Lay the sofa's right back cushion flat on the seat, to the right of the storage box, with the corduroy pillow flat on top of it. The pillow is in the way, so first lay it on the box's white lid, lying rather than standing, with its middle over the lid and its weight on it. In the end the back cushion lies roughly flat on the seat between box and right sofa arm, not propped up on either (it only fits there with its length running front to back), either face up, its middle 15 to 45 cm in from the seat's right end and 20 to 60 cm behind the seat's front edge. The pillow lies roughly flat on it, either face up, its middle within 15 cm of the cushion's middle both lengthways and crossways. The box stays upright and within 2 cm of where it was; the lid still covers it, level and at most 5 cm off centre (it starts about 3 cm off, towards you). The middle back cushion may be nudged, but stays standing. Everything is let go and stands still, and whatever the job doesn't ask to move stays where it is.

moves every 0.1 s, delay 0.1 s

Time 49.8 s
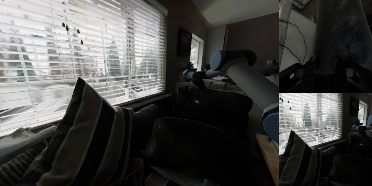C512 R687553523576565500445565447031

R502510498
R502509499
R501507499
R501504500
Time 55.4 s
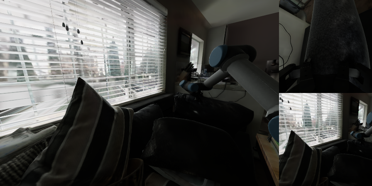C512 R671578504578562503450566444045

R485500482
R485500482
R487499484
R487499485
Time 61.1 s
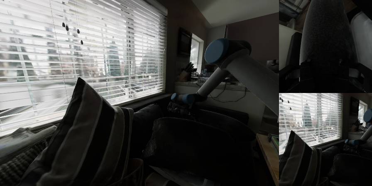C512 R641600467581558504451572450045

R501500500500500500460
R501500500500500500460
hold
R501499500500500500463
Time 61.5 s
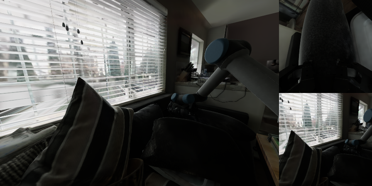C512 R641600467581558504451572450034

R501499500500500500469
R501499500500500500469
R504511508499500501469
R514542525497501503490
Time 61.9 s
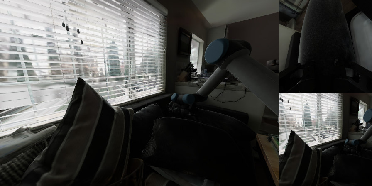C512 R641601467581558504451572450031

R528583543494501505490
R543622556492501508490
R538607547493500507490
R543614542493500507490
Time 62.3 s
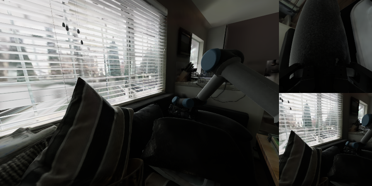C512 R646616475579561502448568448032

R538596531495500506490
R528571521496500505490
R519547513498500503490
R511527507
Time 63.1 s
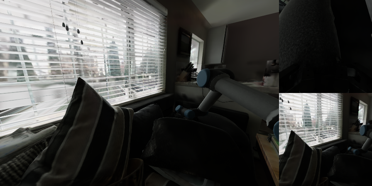C512 R657642485576565499445563444033

R501506498
R501506498
R501506498
R501506498
R501506498
R501506498
R501506498
R501506498
R501506498
R500505498499501501531
R499504498499501501531
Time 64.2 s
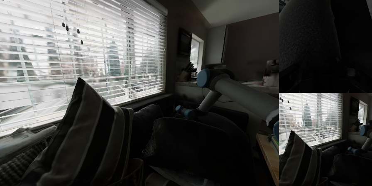C512 R657643485575566499445562444033

R499504498499501501531
R499504498499501501531
R500504498499500501531
R500503499499500500517
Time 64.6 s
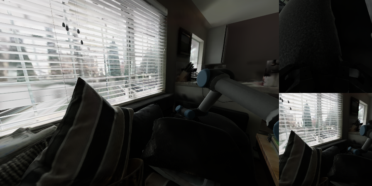C512 R657643485575566499445562444054

R500503500
R500502500
hold
hold
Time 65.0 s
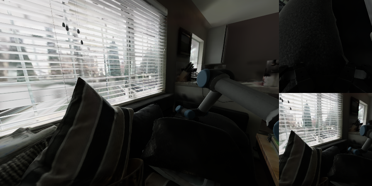C512 R657644485575566498445561444064

hold
R499489501501499500500
R495462501503497500500
R491427499506495500500
R488395496508493500500
R486382492510492500500
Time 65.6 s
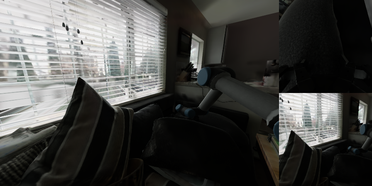C512 R656637485575566500446562444063

R488394491509492500500
R491422492507494500500
R494450494504496500500
R496471497503498500500
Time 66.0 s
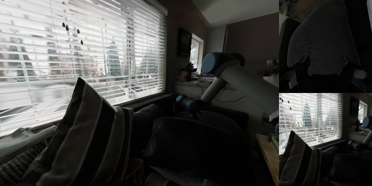C512 R654614483575566509449566445063

R497483499
R497489500
R497492500
R498493500
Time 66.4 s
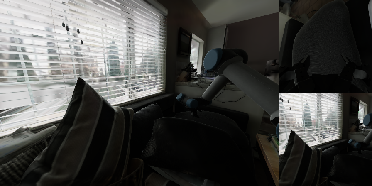C512 R653609482575566510449566445063

R498495500
R499498500
hold
hold
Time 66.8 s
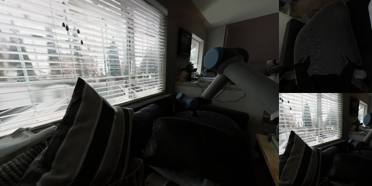C512 R653607482575566511449567446063

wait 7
R494498499
R475487495501498500500
R447472487502497500500
R414451475504495500500
R384432458506493499500
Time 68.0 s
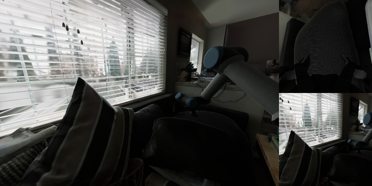C512 R647606481575565512450567445063

R402441462505494499500
R387428444506493499500
R417445455505495499500
R401431435506493499500
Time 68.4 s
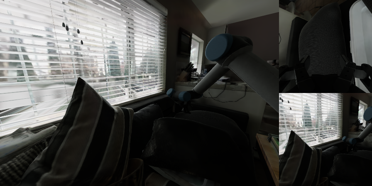C512 R622591472574564519453570446063

R425446448505495499500
R410431424507493499500
R432446439505494499500
R421431415507492499500
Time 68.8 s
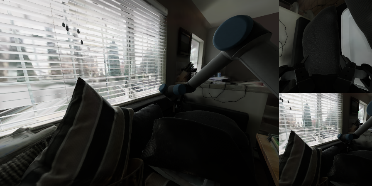C512 R601577458574563525456573447063

R441446432506494499500
R434433410508492499500
R452448430506494500500
R449437411508493500500
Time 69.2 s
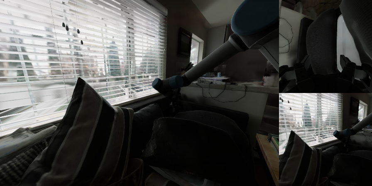C512 R584563440573561533460576449063

R452432400509492500500
R463445418507493500500
R468444415508493500500
R477451424507493500500
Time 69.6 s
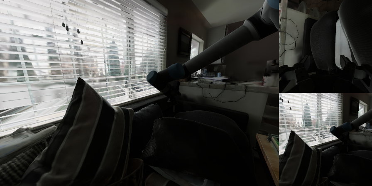C512 R572549419570558541463579451063

R484459437506495500500
R490471455504496500500
R495481472502498500500
R498489484
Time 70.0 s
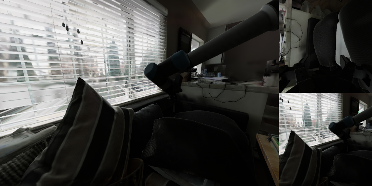C512 R567540404569556547465581454063

R500493491
R500495495
R500496497
R500497498
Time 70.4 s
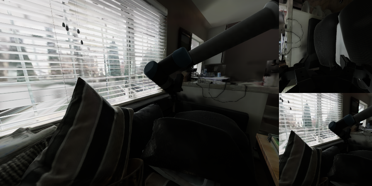C512 R567538402568556547466582454063

R500498499
hold
hold
hold
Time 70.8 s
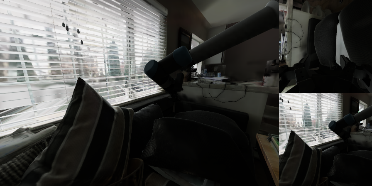C512 R567537401568556547465582454063

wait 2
R497506498501499499500
R486519489502498498500
R471539474504497495500
R455563456507495493500
R443586435510492490500
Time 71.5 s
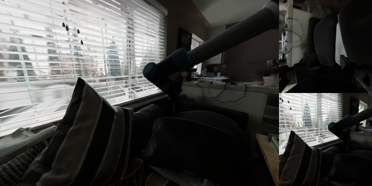C512 R564541399568554549467583455063

R453573444509493492500
R451587429512491491500
R453599416514488491500
R464582430512490493500
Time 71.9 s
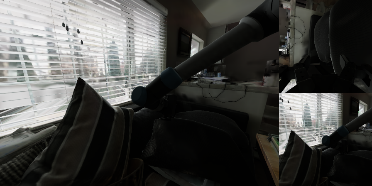C512 R552559384569545557476588460063

R467594417515487492500
R475600409517485493500
R482581427514488494500
R489585421515486495500
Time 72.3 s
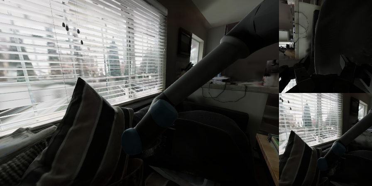C512 R543581364565533569485594469063

R496582424514486496500
R501577428514486496500
R504564442511488497500
R504544460508491498500
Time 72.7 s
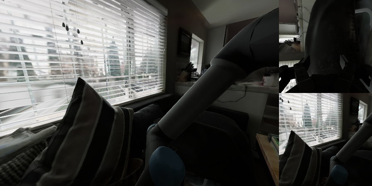C512 R541600346557522579491597479063

R503528477505494499500
R502516488502497499500
R501509494
R500505498
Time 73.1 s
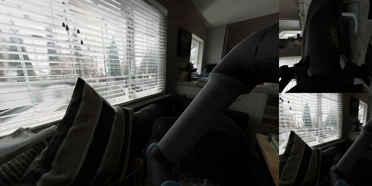C512 R542608339553518583493598484063

R500504499
R500503500
hold
hold
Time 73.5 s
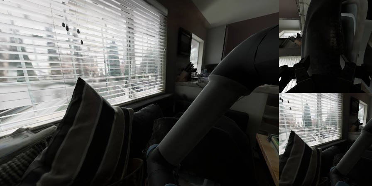C512 R542609338553517583494598484063

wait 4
R505504511
R518513533
R532521554
R537522558500501500500
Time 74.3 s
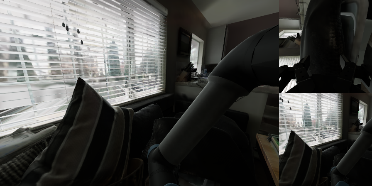C512 R543611341553517583494598483063

R531517547
R522509531
R513504517
R507500509
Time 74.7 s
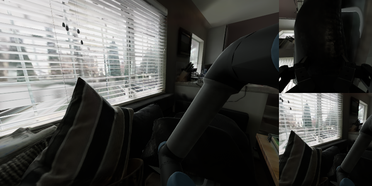C512 R551616352553517583494598483063

R503499505
R501498503
R500497502
R500498501
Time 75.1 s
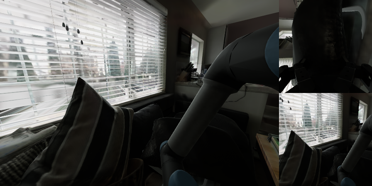C512 R552616354553517583494598483063

hold
hold
hold
R500500500500500500460
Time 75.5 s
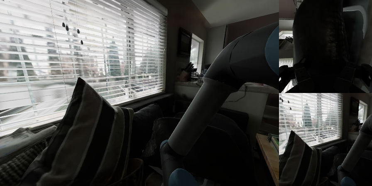C512 R552616354553517583494598484063

R501501501500500500460
R501501501500500500460
hold
R501500500500500500460
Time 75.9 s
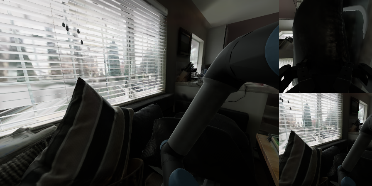C512 R552616354553517583494598484049

R500500500500500500460
R500500500500500500467
R500500500500500500468
R499498501500501500468
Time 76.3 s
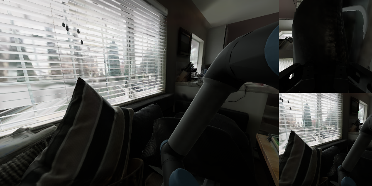C512 R552616354554517583494598484032

R498493505499502500490
R495484510496504500490
R492472518494506500490
R489459525490509500490
R486446533487511500490
R486433540484512501490
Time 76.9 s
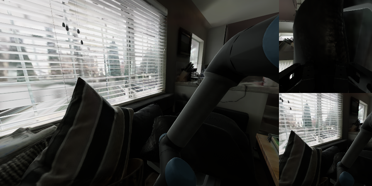C512 R551610358557521579493598479031

R487422547481513502490
R490411553479513503490
R494401558477513504490
R500392561475512506490
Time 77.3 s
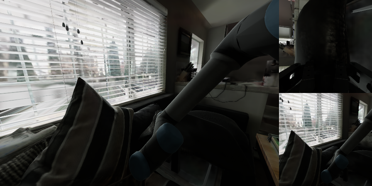C512 R548593369565532569490593466031

R507384563474510508490
R507409548480507507490
R513405548480505509490
R519400547480503511490
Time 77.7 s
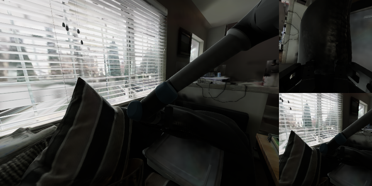C512 R549568383569548554481584449030

R527388549478501513490
R523409539483500511490
R529403538484498513490
R534399535485496514490
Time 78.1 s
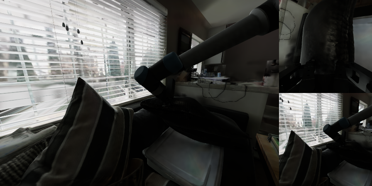C512 R555545394565562543473572436030

R541390534485494515490
R534411526489495513490
R538409523490493513490
R541408519492492513490
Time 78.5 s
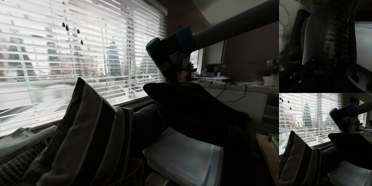C512 R563522401556574537468560427030

R545405516493490514490
R548404512494489514490
R547408507496488513490
R544417503498489512490
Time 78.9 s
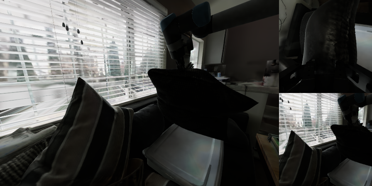C512 R573501405545582535468551420030

R539428500499490510490
R531442498500492508490
R523457498501494506490
R514471499501496504490
